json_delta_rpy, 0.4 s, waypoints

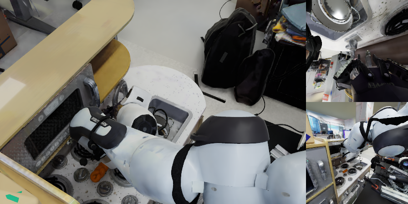R 736 -81 123, 62 -44 -65, 57 82 0, 46. Camera 275 432 983, 33 -54 -78, -85 -52 0

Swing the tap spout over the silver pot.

{"arm": {"position": {"x": -7.6, "y": -1.8, "z": 0.1}, "rotation": {"roll": 1.4, "pitch": 2.1, "yaw": 3.7}, "grip": 0.35}}
